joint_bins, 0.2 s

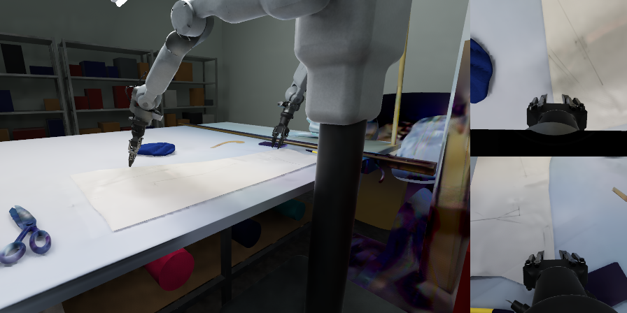R joints 42 54 -143 69 76 22 -38, 501 -317 25, 4 41 -91, 99 -10 0, 45. L joints 153 76 -37 -36 -41 -15 35, 676 404 26, 21 22 -95, -87 50 -7, 45. Camera -350 724 297, 73 -64 -24, -66 -75 0

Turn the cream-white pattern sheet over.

126 130 128 128 128 127 132 126 131 129 128 132 128 128 128 127
